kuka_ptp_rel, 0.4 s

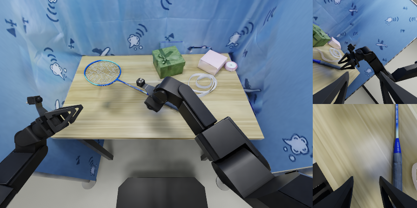R joints -24 -2 30 -73 -14 29 73, 552 47 106, 21 34 -92, 85 -52 0, 43. L joints -1 -39 -14 67 123 -70 -54, 451 295 237, 44 -86 25, -66 -12 74, 52. Torso joints 17. Base. Camera 218 23 636, 53 1 -85, 0 -100 -1

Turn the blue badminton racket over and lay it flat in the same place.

R: GRIP(43.5)
L: GRIP(51.9)
SET_base({forward 19.4, left -2.7, turn_left 0.00})
